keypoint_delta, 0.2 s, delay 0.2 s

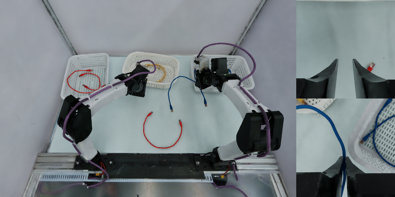R 258 708 514, -32 71 63, 89 -1 46, 5. L -64 741 477, 10 83 55, 98 2 -21, 27. Camera 854, -2 86 51, 100 2 0

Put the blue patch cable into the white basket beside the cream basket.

R546502531512501504504502497 L510515440500515471511516477
